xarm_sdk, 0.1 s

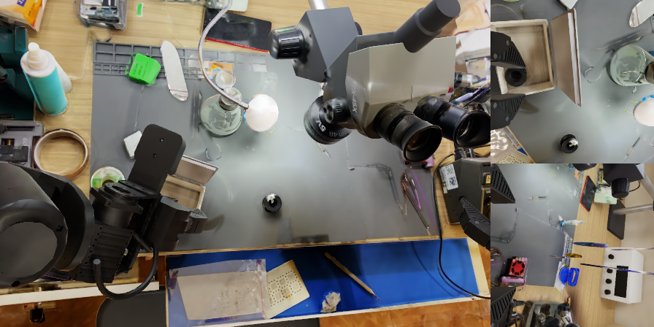R 262 -342 177, 78 22 -59, 26 -97 -1, 100. L 262 128 56, 19 -37 -91, -48 -84 24, 34. Camera 155 207 719, 26 -27 -93, -7 -96 26
right.set_servo_cartesian([262.3, -341.5, 176.9, -179.2, -53.9, 14.4])
right.set_gripper_position(792)
left.set_servo_cartesian([261.6, 128.2, 56.1, 165.1, -19.7, -24.4])
left.set_gripper_position(267)

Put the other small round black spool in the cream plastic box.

right.set_servo_cartesian([262.3, -341.8, 176.7, -179.2, -54.0, 14.5])
right.set_gripper_position(789)
left.set_servo_cartesian([250.6, 88.8, 66.1, 167.8, -21.7, -36.2])
left.set_gripper_position(452)
